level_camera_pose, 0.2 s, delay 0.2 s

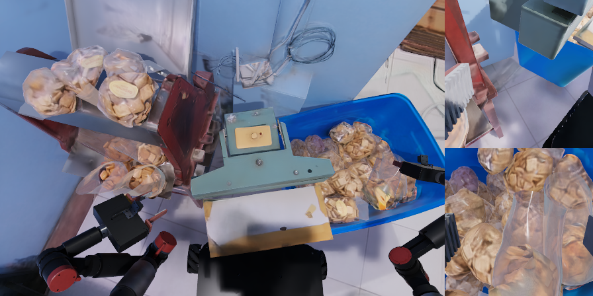R 674 996 300, -6 85 52, 98 15 -12, 70. L -231 821 129, 66 53 53, 66 -10 -74, 70. Camera 895, -3 94 35, 100 3 0
R668749325494585552598515488070 L442705282566553553566490426070

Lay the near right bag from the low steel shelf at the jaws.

L416699288553551567573512433070
